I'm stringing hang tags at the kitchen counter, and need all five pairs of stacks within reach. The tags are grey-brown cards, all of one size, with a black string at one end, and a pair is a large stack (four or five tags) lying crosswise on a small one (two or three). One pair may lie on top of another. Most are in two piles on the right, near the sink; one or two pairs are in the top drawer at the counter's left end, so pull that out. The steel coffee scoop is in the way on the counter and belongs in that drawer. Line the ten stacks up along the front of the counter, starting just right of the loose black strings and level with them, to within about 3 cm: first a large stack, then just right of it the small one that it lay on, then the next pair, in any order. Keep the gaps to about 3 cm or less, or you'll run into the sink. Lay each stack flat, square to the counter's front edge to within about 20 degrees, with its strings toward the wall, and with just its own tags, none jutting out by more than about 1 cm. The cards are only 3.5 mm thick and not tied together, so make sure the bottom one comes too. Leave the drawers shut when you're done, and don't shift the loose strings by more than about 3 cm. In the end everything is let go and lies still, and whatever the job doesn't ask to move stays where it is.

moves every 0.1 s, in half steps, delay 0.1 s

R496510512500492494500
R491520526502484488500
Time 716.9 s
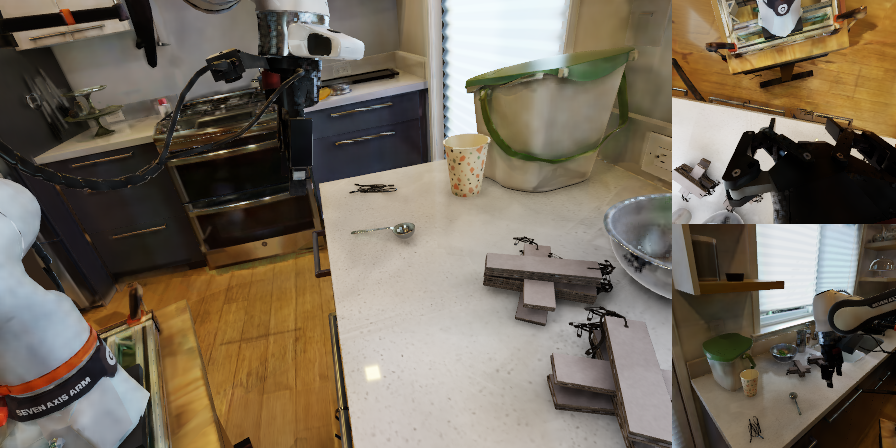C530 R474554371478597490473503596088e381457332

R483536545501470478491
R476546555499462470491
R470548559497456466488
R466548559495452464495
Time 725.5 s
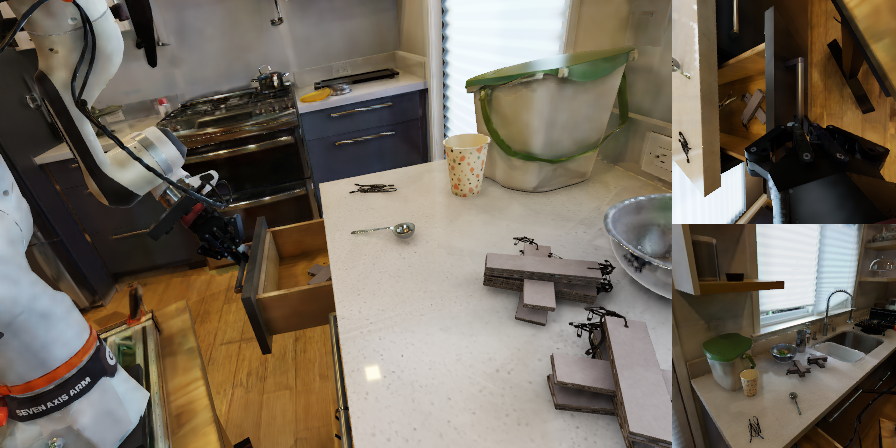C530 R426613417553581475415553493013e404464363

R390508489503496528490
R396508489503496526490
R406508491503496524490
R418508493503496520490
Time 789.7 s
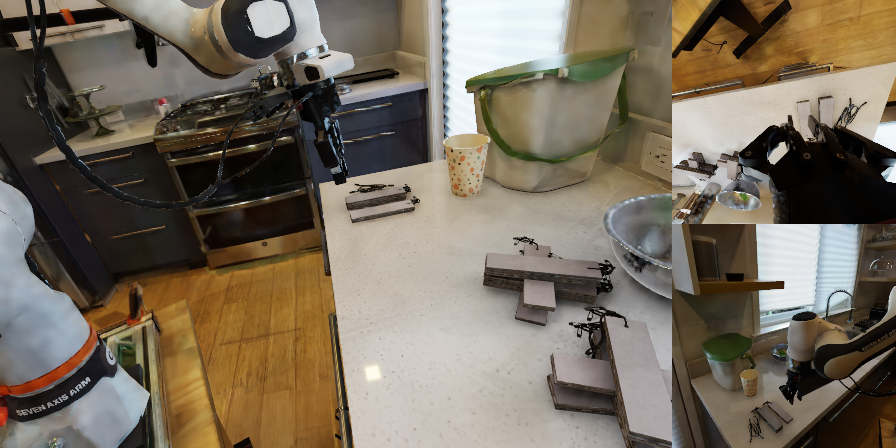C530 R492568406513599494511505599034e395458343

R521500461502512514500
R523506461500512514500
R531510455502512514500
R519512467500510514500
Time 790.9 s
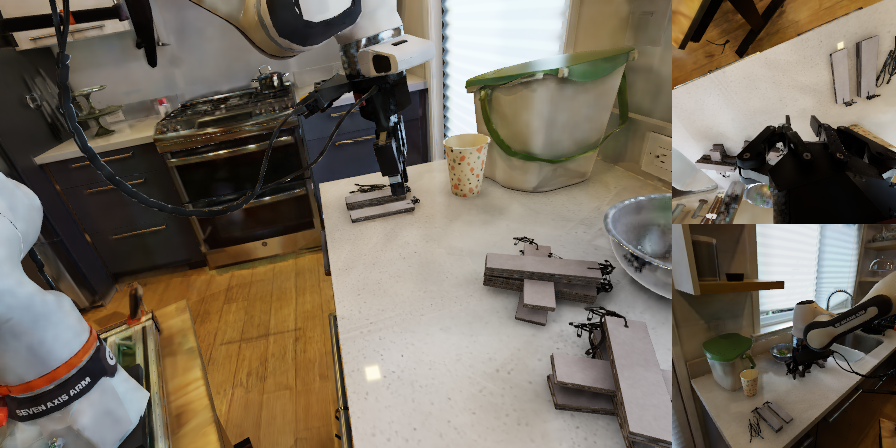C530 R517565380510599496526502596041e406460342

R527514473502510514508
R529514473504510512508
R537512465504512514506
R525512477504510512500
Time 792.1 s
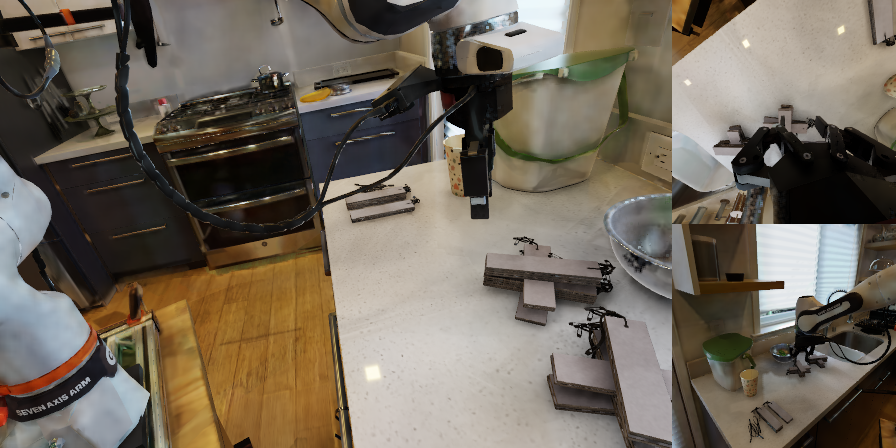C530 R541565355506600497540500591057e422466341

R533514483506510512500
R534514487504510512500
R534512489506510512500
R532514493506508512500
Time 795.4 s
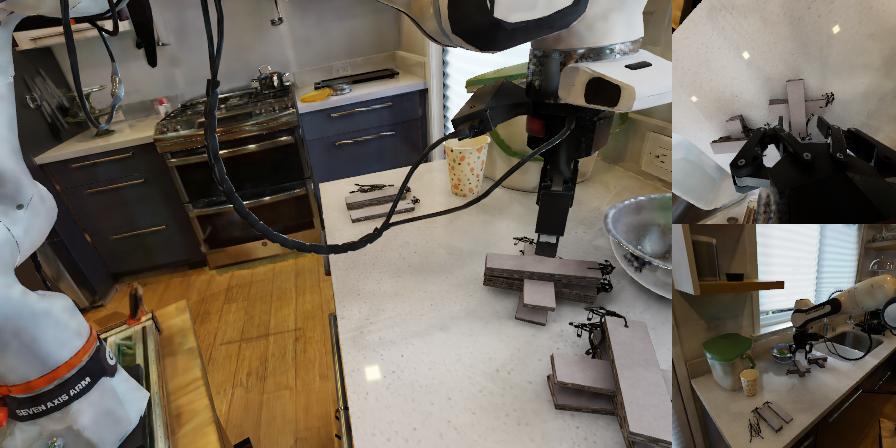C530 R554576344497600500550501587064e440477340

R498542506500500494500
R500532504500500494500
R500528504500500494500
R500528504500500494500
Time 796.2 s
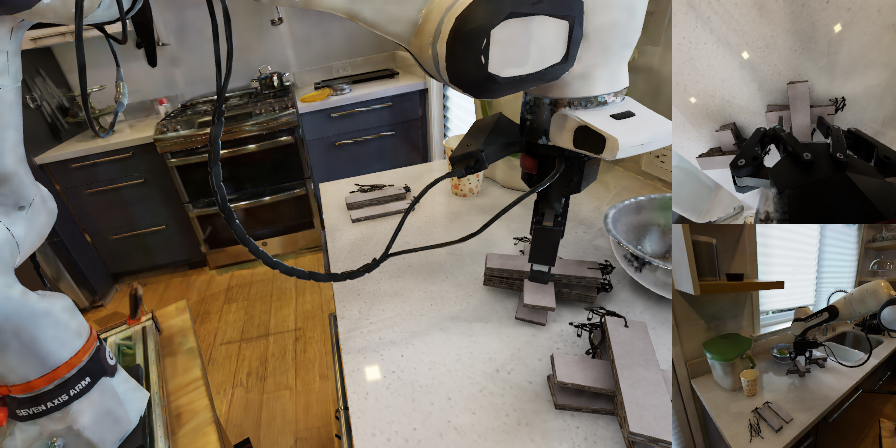C530 R554584344497600500551501586064e442479341

R502520504500500494500
R500516504
R500512506
R500508506
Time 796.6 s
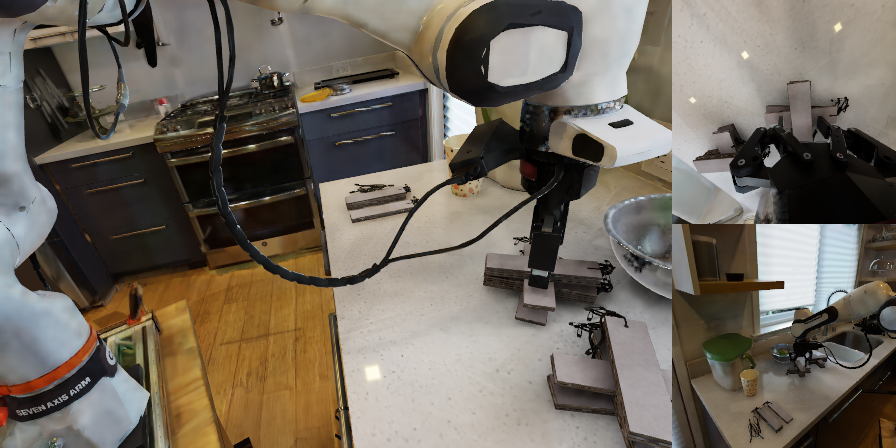C530 R554585344497600500551501586064e442479341

R502506506500498494500
R502506504500498494500
R500506504
R498506504
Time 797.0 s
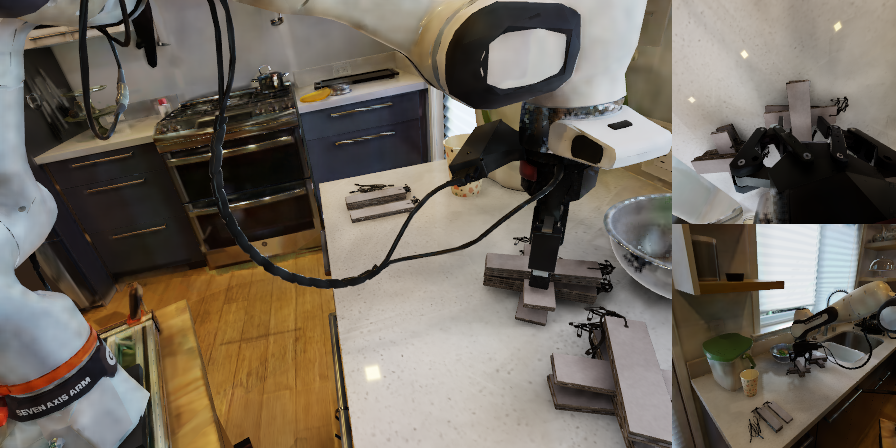C530 R554586344499600500551501586064e442479341

R496502502
R494498500
R494498500
R494498500
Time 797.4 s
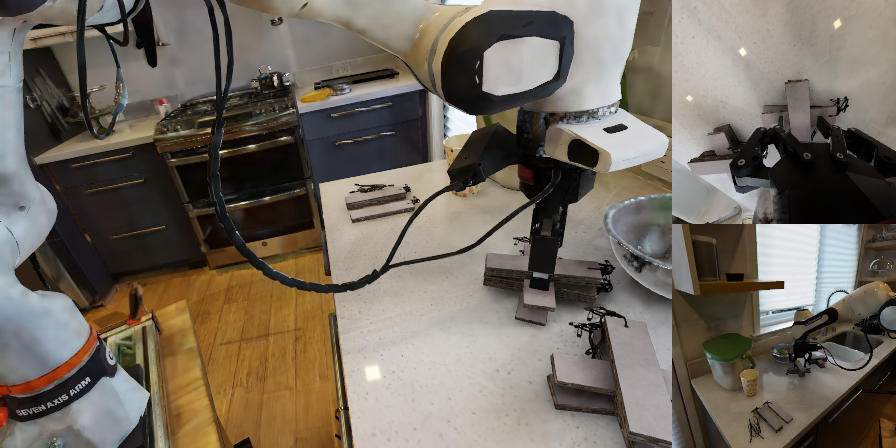C530 R555586345500600500551500586064e442479341

R494498500
R496498498
hold
R500498496
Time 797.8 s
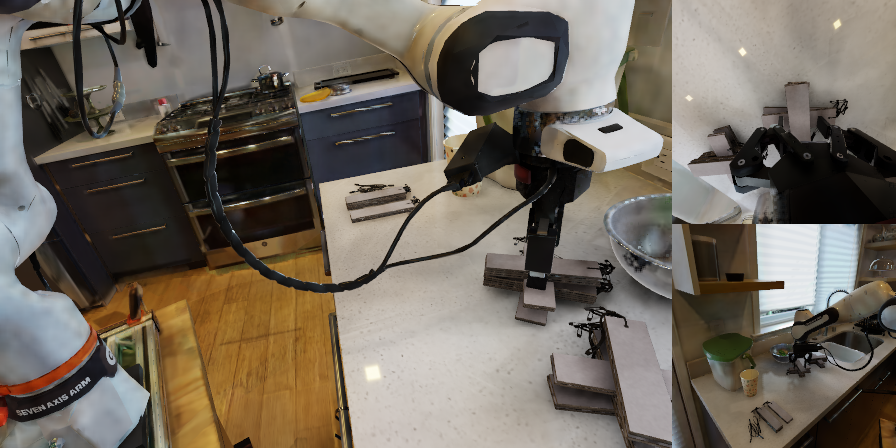C530 R554586345500600500550500586064e441479341

R502498496
R502498496
R502498496500500500460
R502498496500500500460
R502498498500500500460
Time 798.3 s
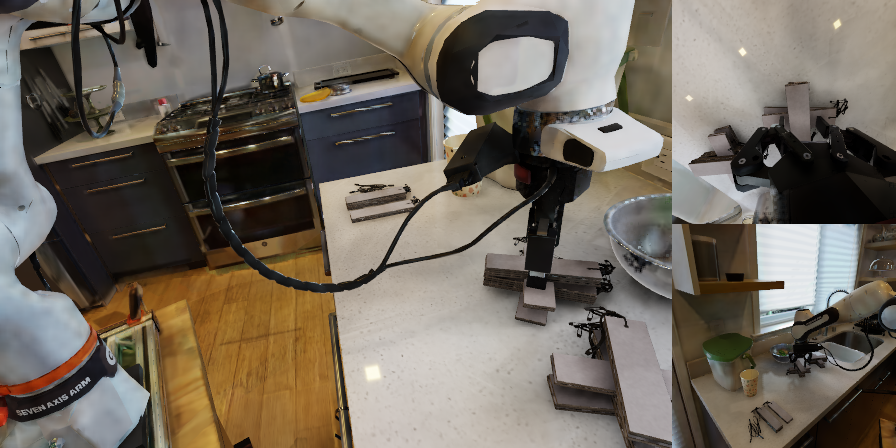C530 R554586345500600500551500586050e441478341

R500502500500500502460
R498506502500500502460
R498506502500500502464
R498506502500500502464
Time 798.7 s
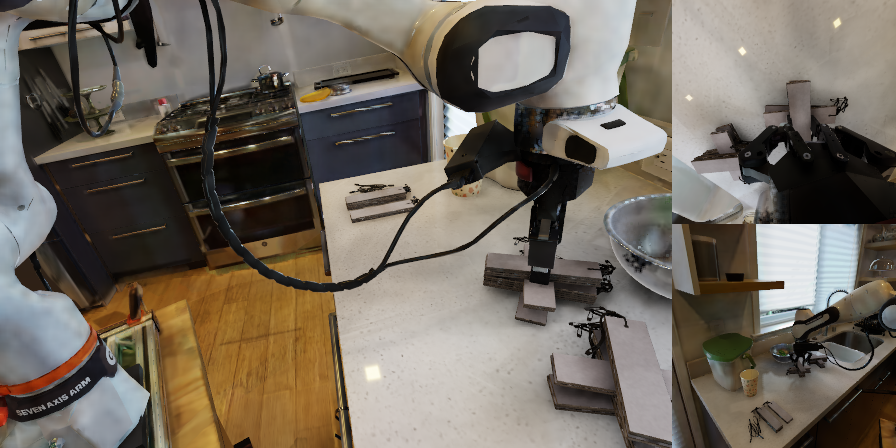C530 R554585344501600500551500586036e440478341

R498506502500500502464
R494480508500498502490
R488454514500496502490
R471450537500488502490
R456446555500484500490
R444448570500480500490
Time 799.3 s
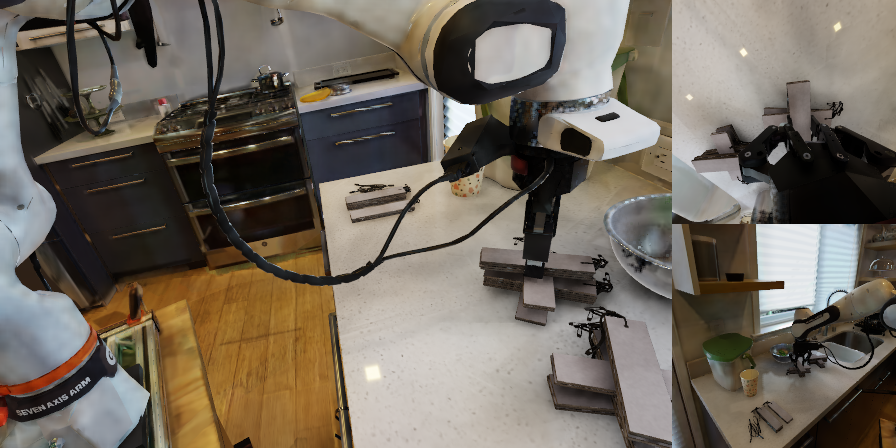C530 R553583347499600500548500588036e439477342

R448460552498484500490
R442470550498482498490
R439480548498482498490
R434484554498478498490
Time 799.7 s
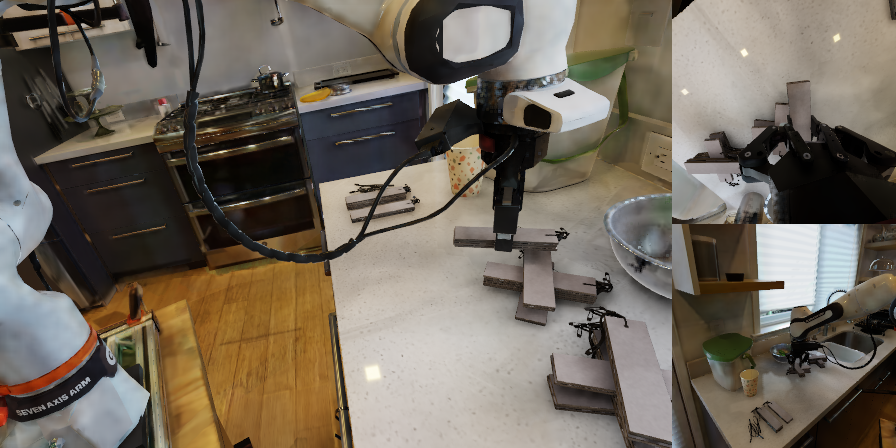C530 R546580358498600501540500592036e434473344

R451486542498484496490
R451484546498482494490
R452484550498482492490
R446486558498478492490
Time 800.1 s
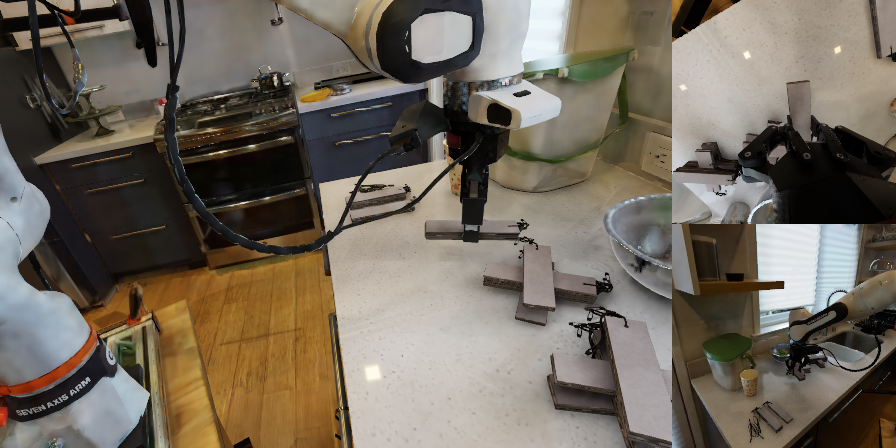C530 R536580367496600501531500595036e429470345

R459484545498484492490
R456484549500482492490
R456484549500482490490
R450486558500478490490
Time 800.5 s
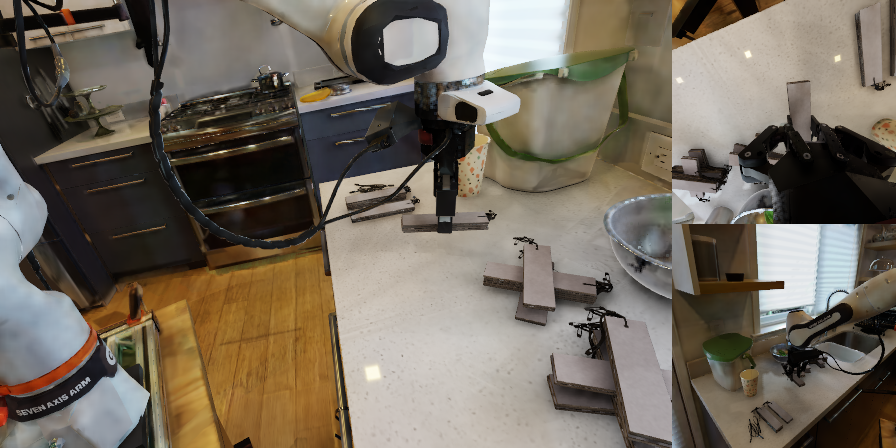C530 R529581376496600501522500598036e425468346

R459484545498484492490
R458484549498482492490
R458484551500482492490
R452486560500480490490
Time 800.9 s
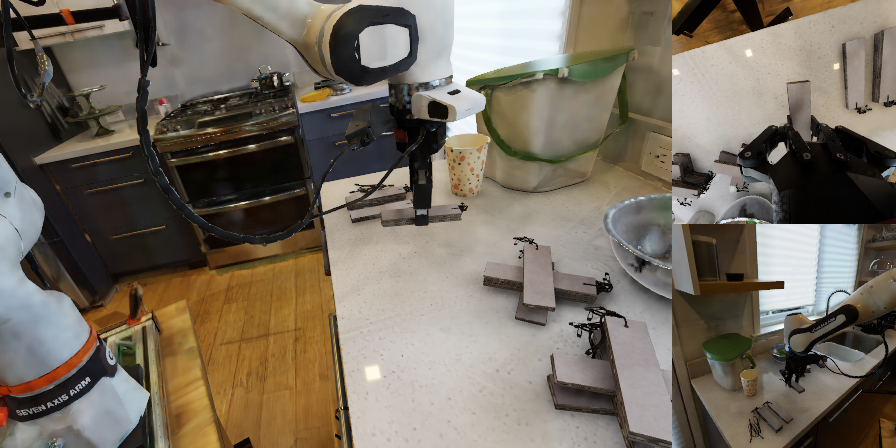C530 R521581385496600500513500599036e421466347

R463486545500484490490
R461492547500482490490
R463498545500482492490
R463504545500482492490
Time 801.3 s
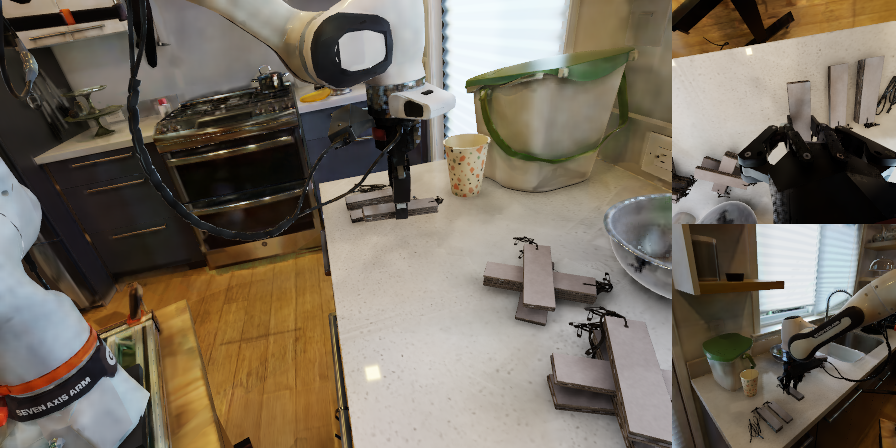C530 R514582394496600500504500600036e418465348

R473502535500486492490
R487510522500490490490
R498514510500494490490
R504518502500496492490
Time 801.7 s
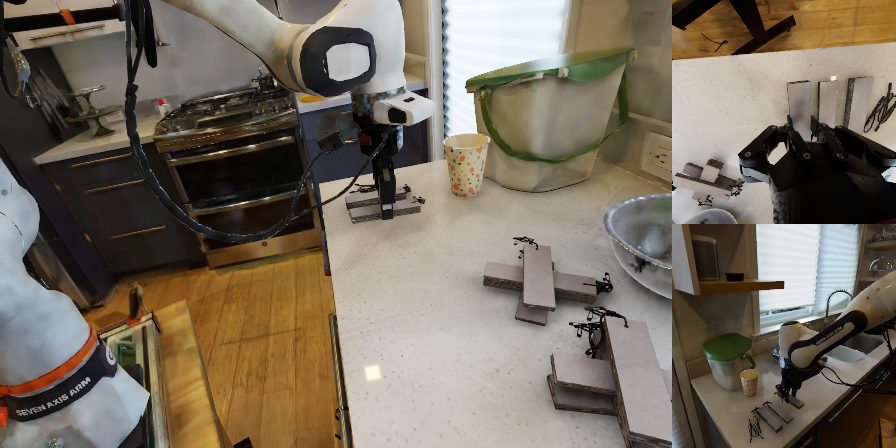C530 R509586399496600500498500600036e417465350

R506518502500498492490
R510516504500498492490
R512514508500498492490
R514508508500498492490
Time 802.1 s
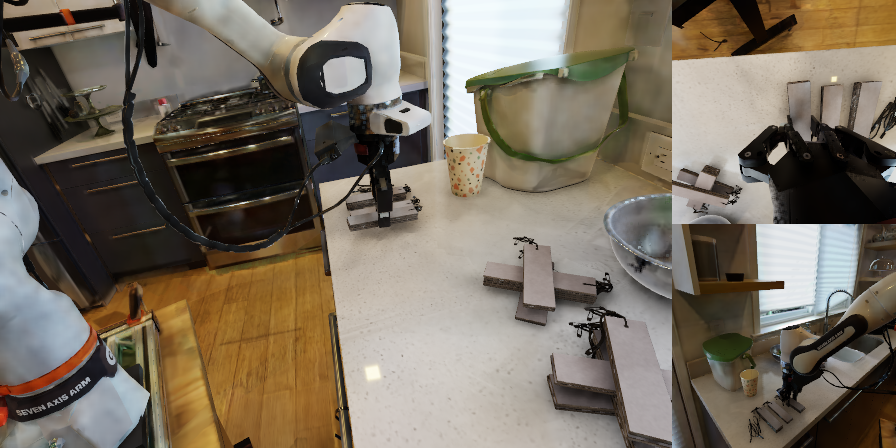C530 R507590399496600500498500600036e418465350

R516506507500498492490
R516508505502500492490
R516510505502500492490
R516508504502500492490
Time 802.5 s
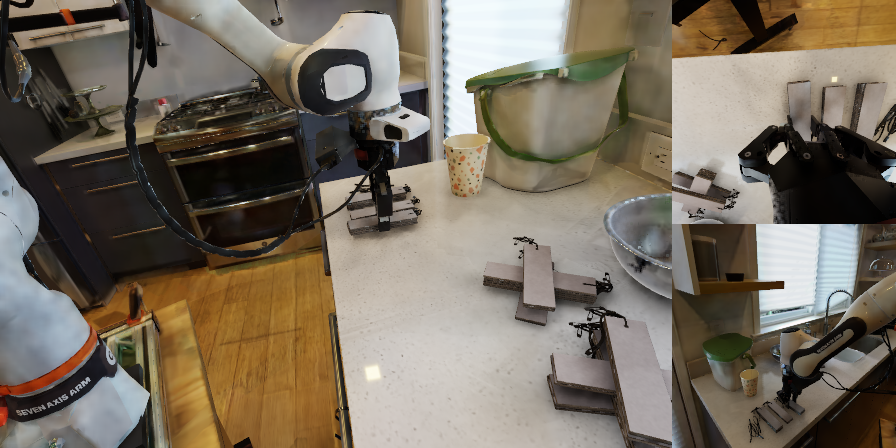C530 R507591399497600500497500600036e418465350

R516502504500500494490
R516496504500500494490
R516496504500500494490
R516496504500500494490
R516496504500500494490
R516496504
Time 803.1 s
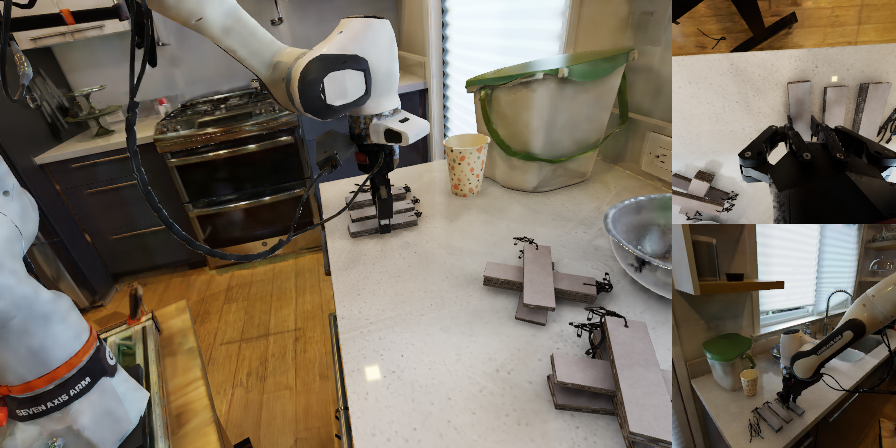C530 R508593399498600500497500600036e419466351

R512496504
R508496504
R506496502
R504496502
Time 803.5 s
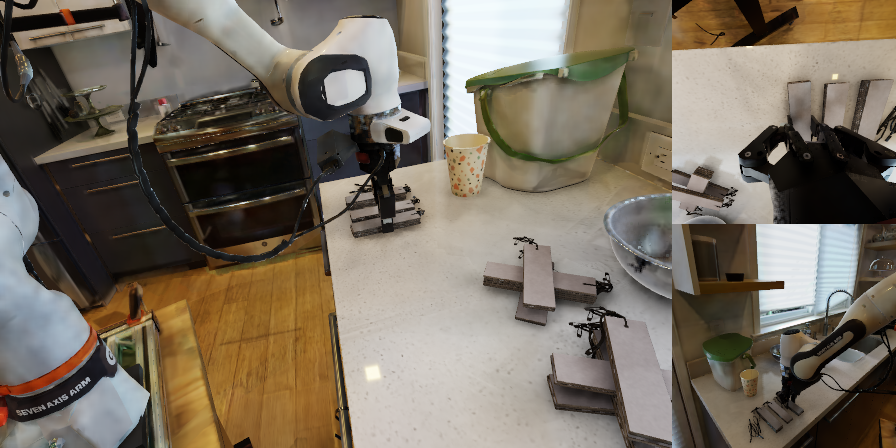C530 R509592400500600500496500600036e419466351

R504498500
hold
hold
hold
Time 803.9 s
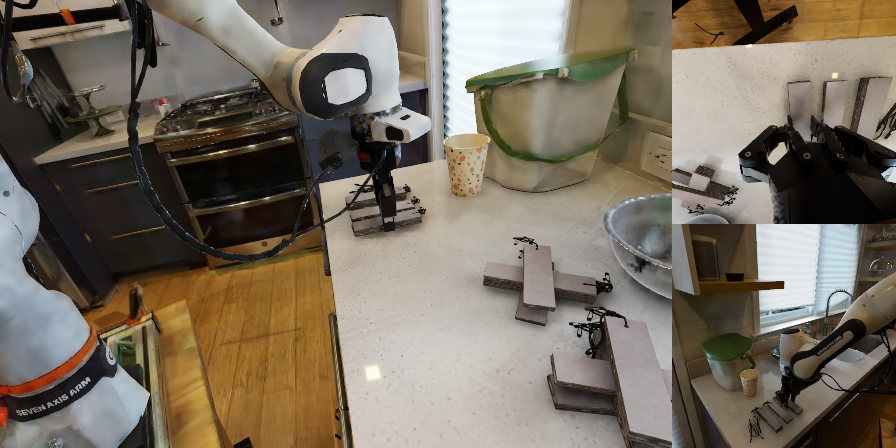C530 R509592400500600500497500600036e419466351

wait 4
R498498500500500500514
R498498500500500500509
R498498500500500500509
hold
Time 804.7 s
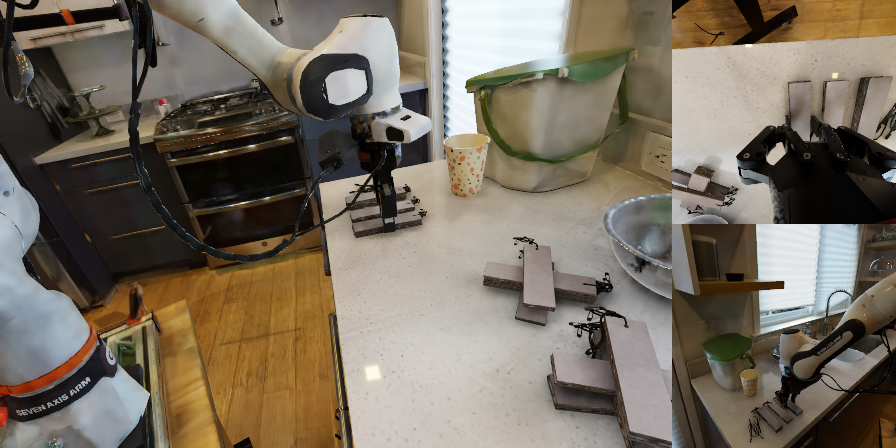C530 R509592400500600500497500600044e419466351

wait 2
R498472498
R498446498
R515422476500488500500
R531406453500476502500
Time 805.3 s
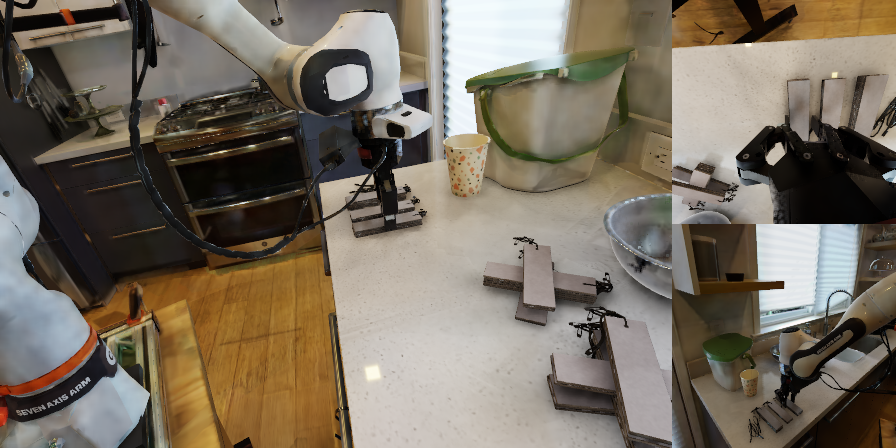C530 R510590400501600500497500600044e419465350

R546424431500466502505
R555448418500460502505
R550474424500462502500
R548488428500460504500
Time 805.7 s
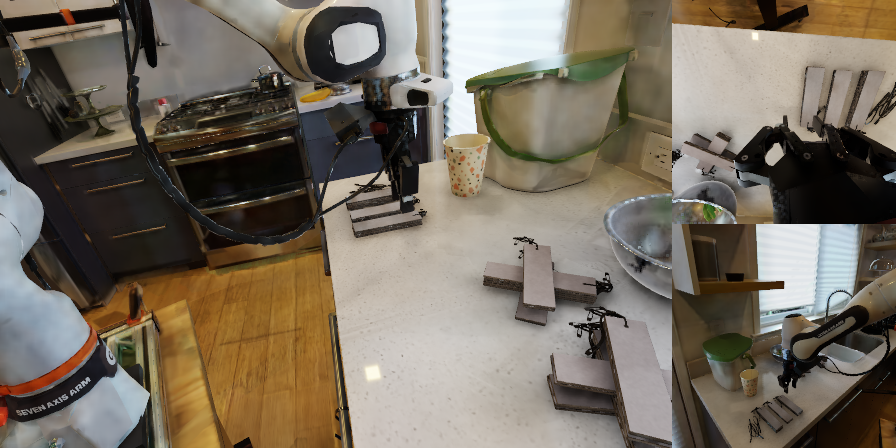C530 R518579392502600500484500599049e417464347

R550494432500458504500
R548496442500460504500
R556496440500460504505
R560496438500458504505
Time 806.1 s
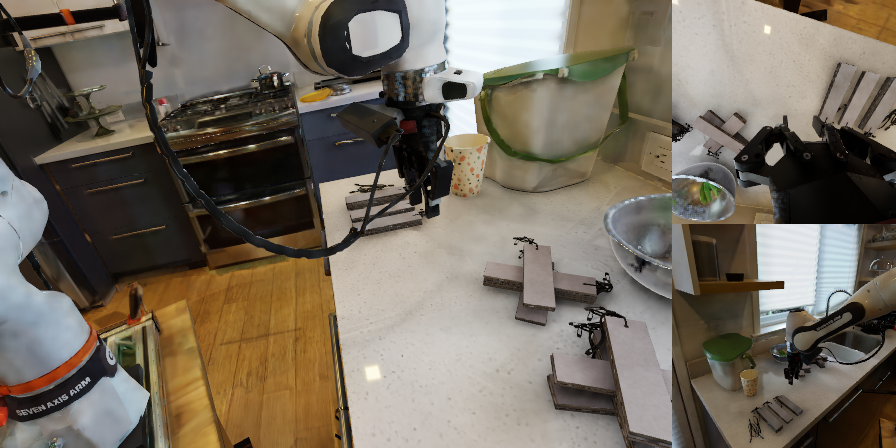C530 R526577380502600499464501593050e420465345

R556496442500460504500
R558496438500460504500
R560496436502458506500
R556496442502460506500
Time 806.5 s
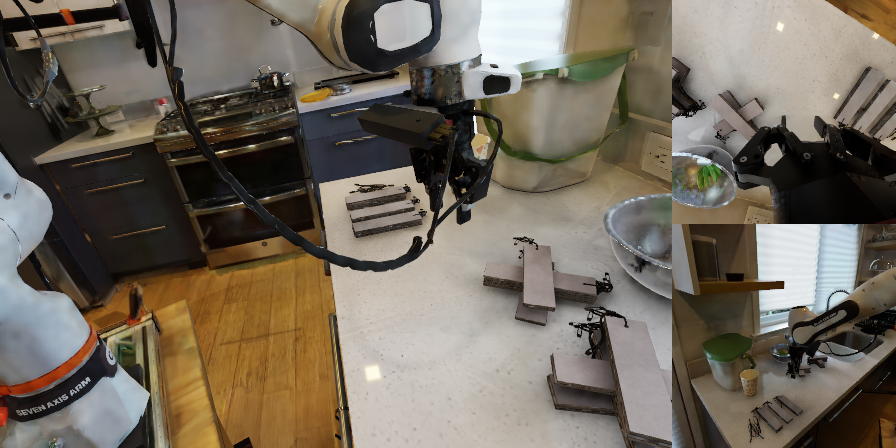C530 R534575370502600499448502585054e424467343

R560496440502460504505
R564496438502458504505
R558496446502462504500
R556496446502462504500
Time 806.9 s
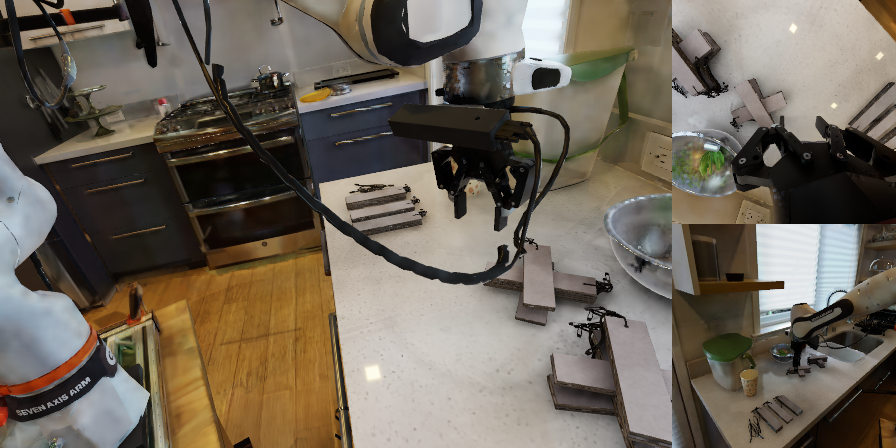C530 R542574360501600498433502575060e429469341

R553496452502466504500
R549496458502468504500
R543498467504472504500
R533500475504476504500
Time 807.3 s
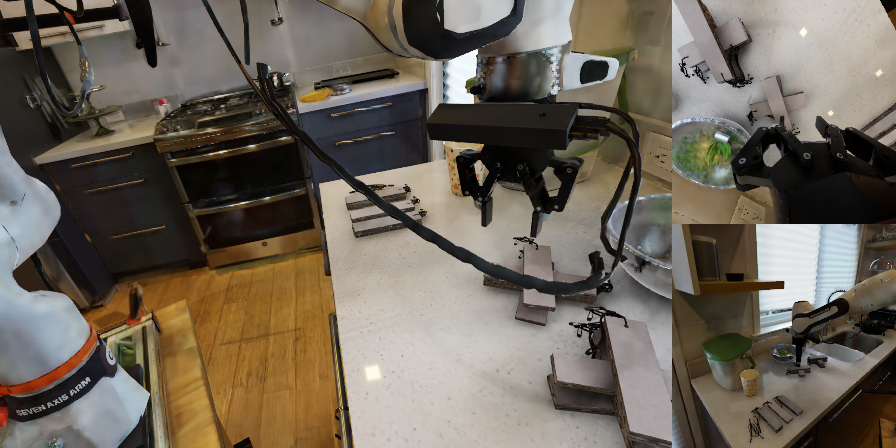C530 R549573353501600498424502565060e433472340

R527500481504480502500
R522500487504482502500
R520500491504484502500
R518500491504486504500
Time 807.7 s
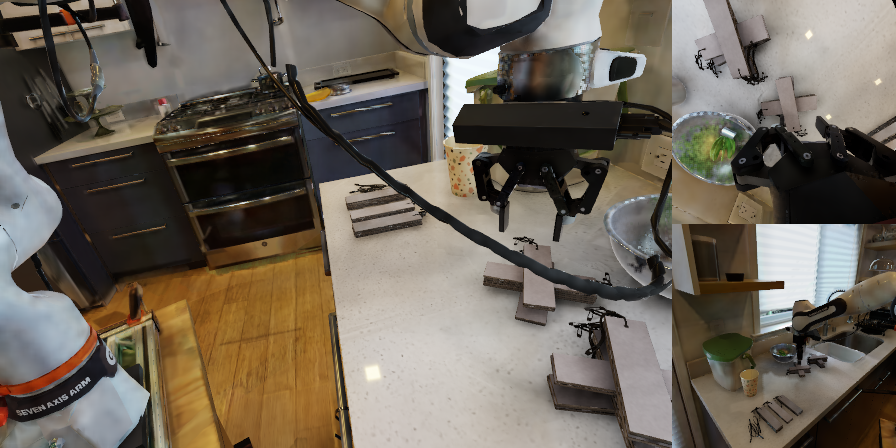C530 R552573349501600498419502559060e436474339

R518500491504486504500
R518500489504486504500
R516502494504488502500
R512502498504490502500
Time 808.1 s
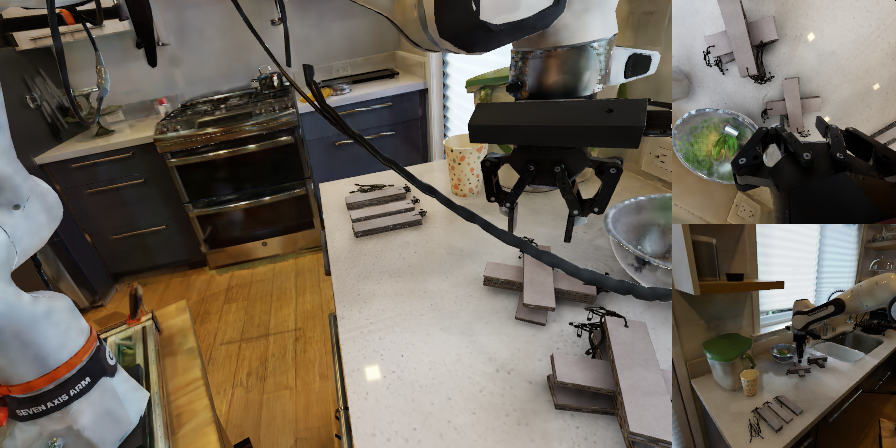C530 R554573347501600498417502556060e437475338

R506502502504492502500
R504502506504492502500
R502502506504494502500
R502502506504494502500
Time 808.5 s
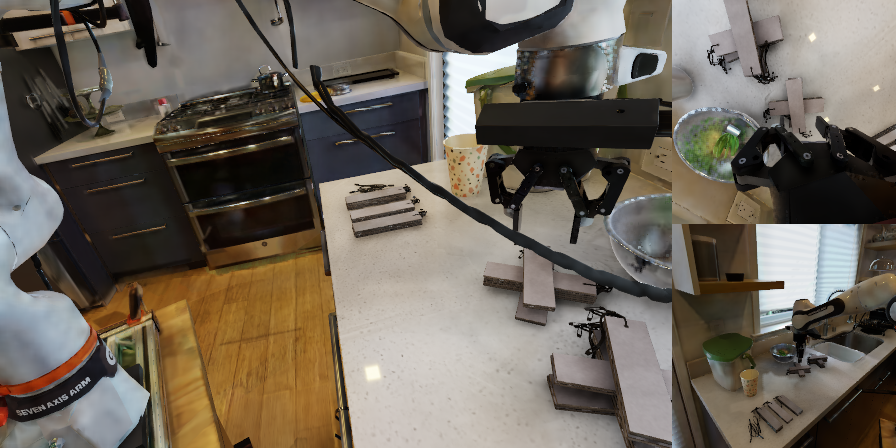C530 R555573346501600498416502555060e438476338

R502502506504496502500
R502502504
hold
hold
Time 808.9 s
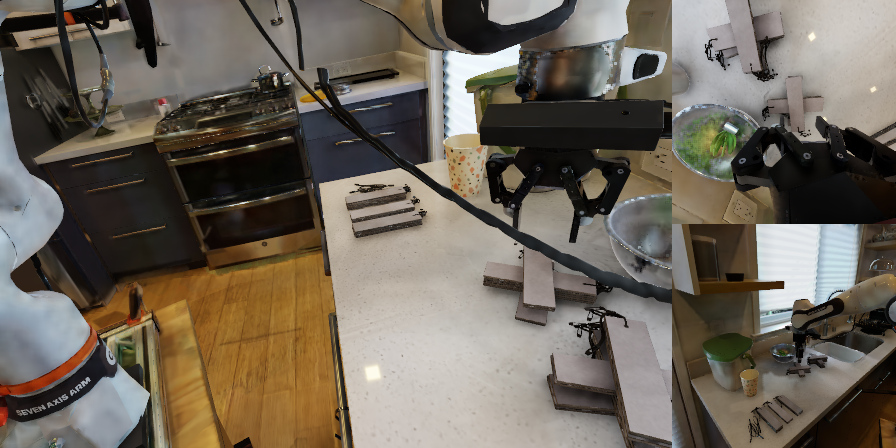C530 R555573347500600500415500553060e439476338

hold
hold
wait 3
R496522494
R492542488
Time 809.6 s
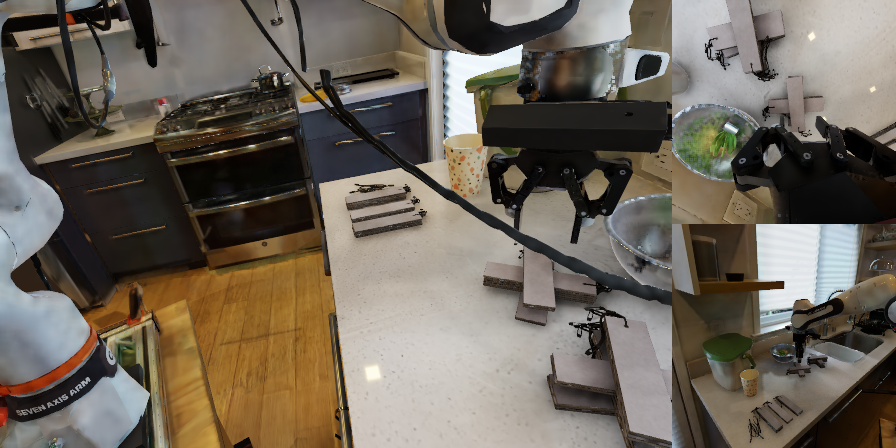C530 R555573347500600500415500553059e439477338

R492548486
R494554488
R498550494
R500544496
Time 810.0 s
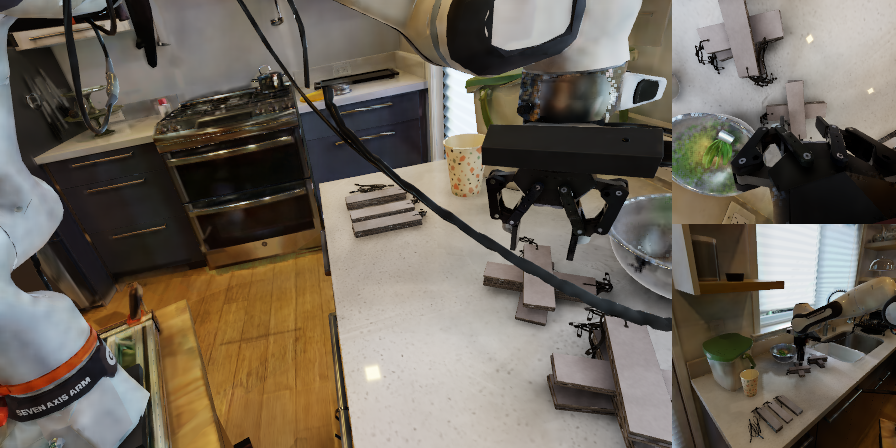C530 R554579346498600500415498553059e440478338

R502538498
R502532498
R502526498
R502524498
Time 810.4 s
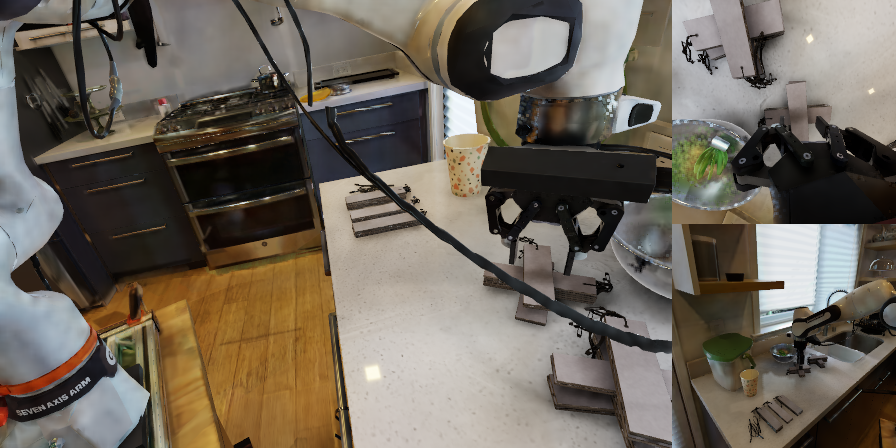C530 R554584345498600500415498553059e442479338

R502524498
R502524498
R502520498
R502514498
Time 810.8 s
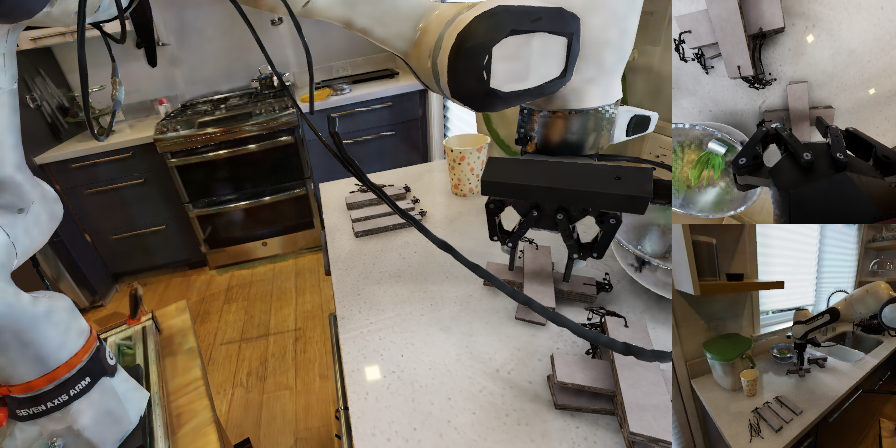C530 R554587345498600500415498553059e442479338

R502510498
R502506498
R498504498
R496502498
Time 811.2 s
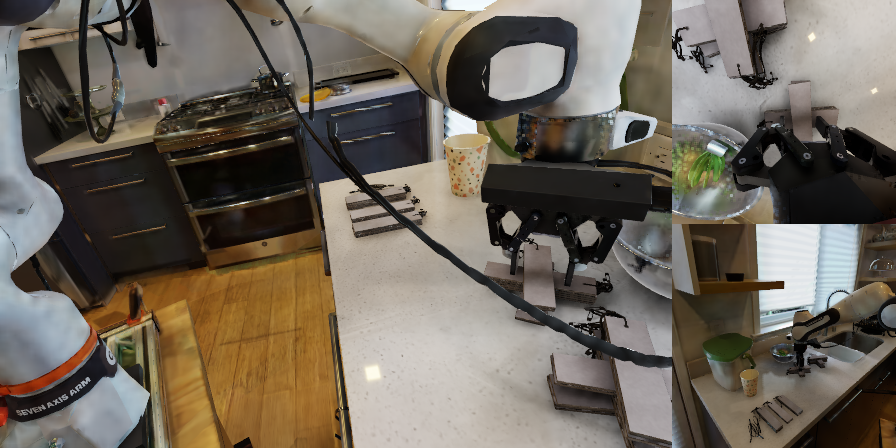C530 R555588345500600500415500553059e443480338

R494500498
R494500498
R494500498
R494500498
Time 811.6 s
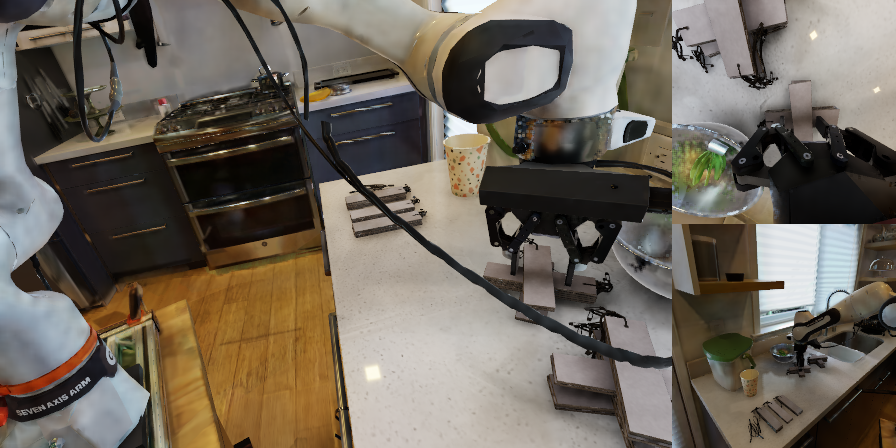C530 R555588345501600500415501553059e442479338

R496500500
hold
hold
hold
R498500502500498502460
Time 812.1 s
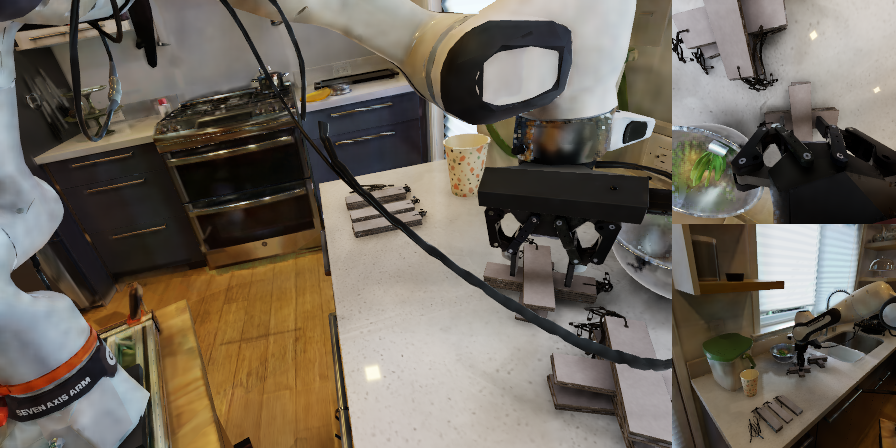C530 R554588345501600500415501553059e442479338

R498500502500498502460
R498502502500500502460
R498504500498500502460
R498506498498500502464
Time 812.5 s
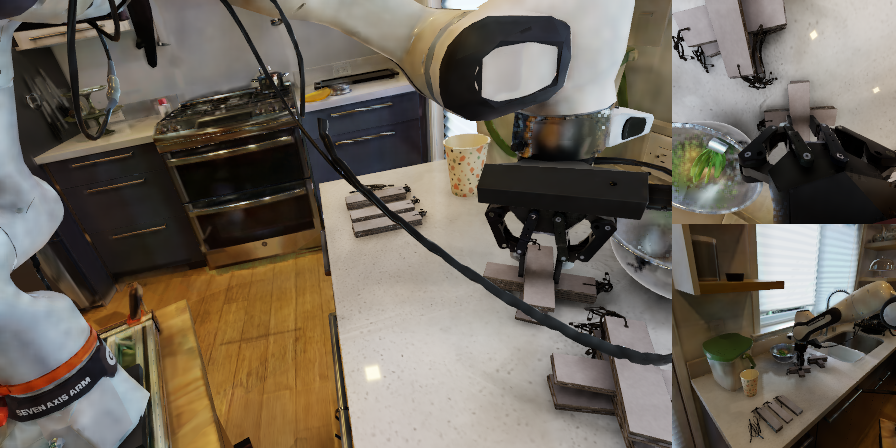C530 R554587345501600500415501553036e441478338

R498508498498500502465
R498508498498500502465
R498506498
R494482502498504502490
R490458506498506502490
R469448525498520502490
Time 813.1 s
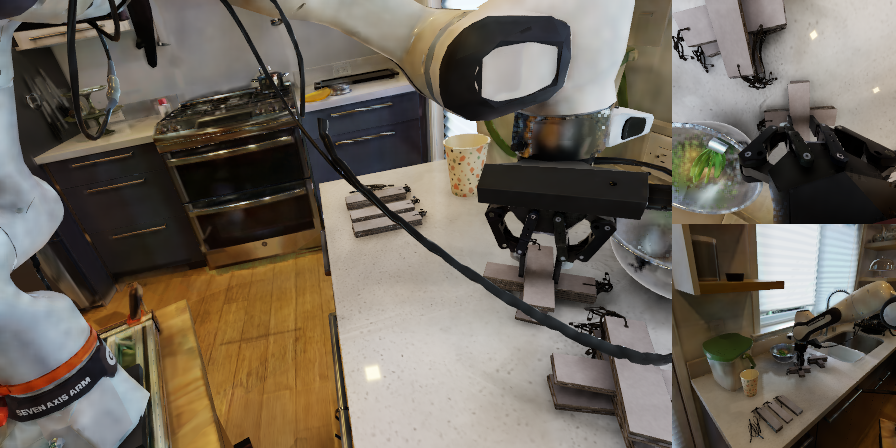C530 R553587345500600500415500553035e441478338

R453440545498532500490
R454440549498532498490
R442448558498538496490
R434458558498544496490
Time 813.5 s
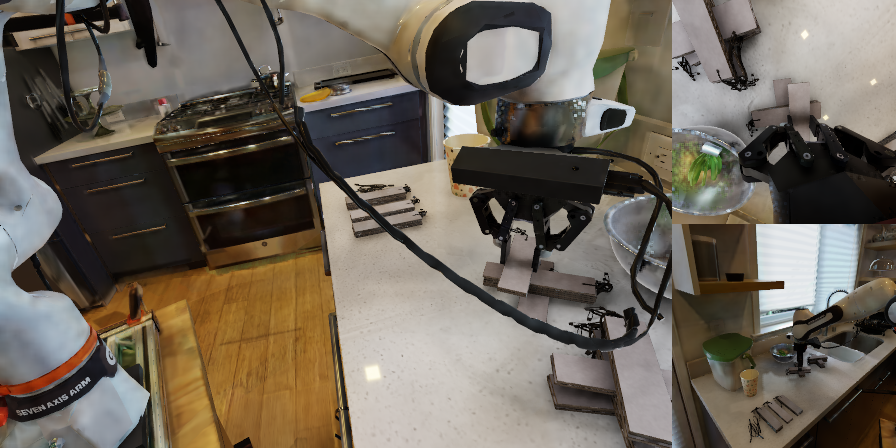C530 R549584351498600500422498562035e438476339

R443466544498538496490
R441470546500540494490
R442470550500544492490
R455472539500538490490
